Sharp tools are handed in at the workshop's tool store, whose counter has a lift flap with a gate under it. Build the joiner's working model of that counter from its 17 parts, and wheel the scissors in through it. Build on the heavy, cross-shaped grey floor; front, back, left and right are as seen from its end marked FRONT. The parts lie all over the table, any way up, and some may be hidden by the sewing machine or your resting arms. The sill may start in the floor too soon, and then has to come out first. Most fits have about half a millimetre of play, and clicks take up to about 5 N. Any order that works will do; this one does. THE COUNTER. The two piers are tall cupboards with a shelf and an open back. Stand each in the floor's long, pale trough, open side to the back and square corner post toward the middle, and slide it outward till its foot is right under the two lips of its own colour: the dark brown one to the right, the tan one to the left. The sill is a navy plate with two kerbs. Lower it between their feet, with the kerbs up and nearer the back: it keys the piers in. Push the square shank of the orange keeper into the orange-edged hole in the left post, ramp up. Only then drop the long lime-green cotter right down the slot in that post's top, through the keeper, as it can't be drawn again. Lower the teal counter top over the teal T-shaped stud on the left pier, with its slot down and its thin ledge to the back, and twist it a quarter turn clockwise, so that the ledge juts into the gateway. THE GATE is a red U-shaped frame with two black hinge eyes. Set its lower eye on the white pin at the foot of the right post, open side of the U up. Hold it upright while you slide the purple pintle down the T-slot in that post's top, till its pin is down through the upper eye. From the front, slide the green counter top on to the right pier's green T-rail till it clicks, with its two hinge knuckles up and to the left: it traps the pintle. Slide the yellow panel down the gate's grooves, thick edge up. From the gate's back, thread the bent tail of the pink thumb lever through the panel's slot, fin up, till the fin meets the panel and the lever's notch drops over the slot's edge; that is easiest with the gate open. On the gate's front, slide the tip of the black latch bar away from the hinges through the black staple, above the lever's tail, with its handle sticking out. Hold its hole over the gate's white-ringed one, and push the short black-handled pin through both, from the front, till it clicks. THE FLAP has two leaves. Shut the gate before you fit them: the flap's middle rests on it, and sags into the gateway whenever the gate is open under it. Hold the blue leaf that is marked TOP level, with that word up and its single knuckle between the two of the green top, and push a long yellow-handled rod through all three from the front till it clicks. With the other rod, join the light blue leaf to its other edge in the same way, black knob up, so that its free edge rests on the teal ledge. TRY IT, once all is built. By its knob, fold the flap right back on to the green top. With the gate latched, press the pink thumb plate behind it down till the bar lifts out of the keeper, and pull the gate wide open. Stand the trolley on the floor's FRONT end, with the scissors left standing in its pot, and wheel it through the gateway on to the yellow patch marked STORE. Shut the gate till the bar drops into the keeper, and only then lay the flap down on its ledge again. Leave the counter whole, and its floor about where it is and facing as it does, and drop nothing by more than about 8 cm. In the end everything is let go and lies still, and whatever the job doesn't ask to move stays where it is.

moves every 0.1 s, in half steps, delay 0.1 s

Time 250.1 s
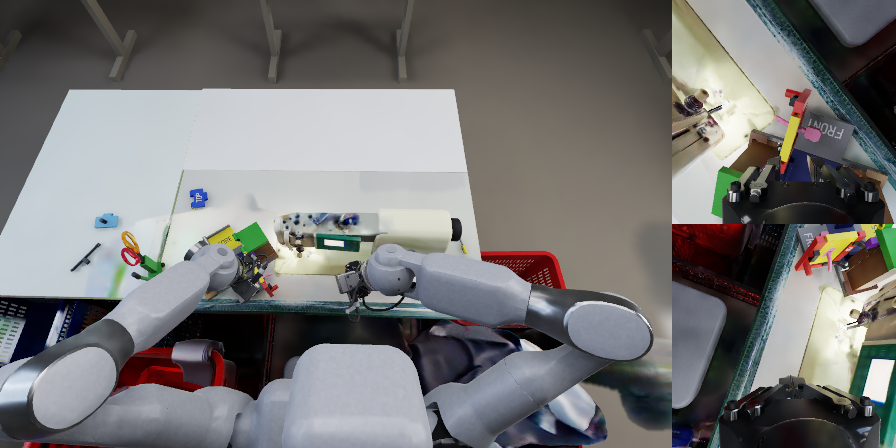C564 R506742324472594520470471591000e606641277 L436752336496596528431517430029e413616253

R512496499 L516532499487538529500
Re487480487 L504518498493520515500
Re487480487 L502510496496506504500e497506512
R504498504 L498504498e488506503
L500504498
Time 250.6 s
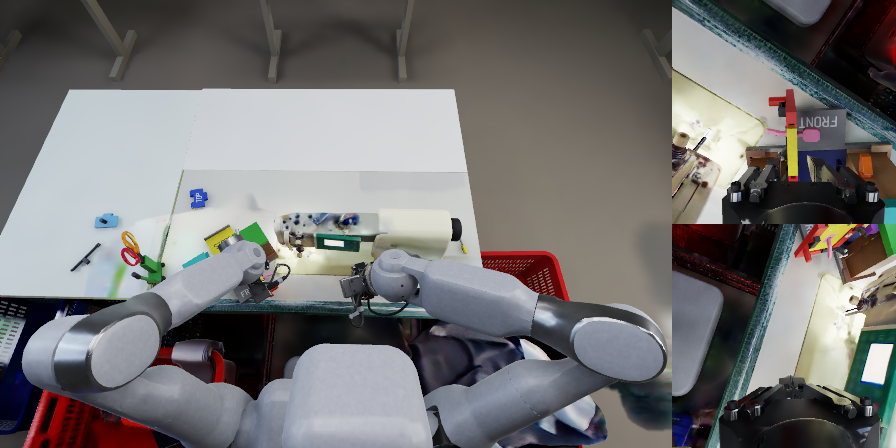C564 R509741324475594523471469591000e605635271 L438756336486596524415501447029e423615264

L500504496
L498504496
L498502498
L500502498
hold
hold
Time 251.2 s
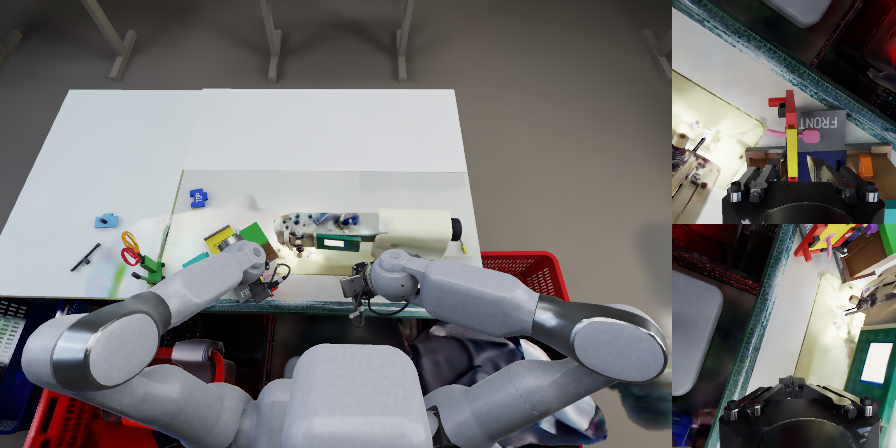C564 R509741324475594523471469591000e605635271 L438757336486596524415500447029e423615264

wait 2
L500508500500498500500
L502516500500496500500
L502524502500496500500
L502526504e485516531
L500522502e480518526
L502518502
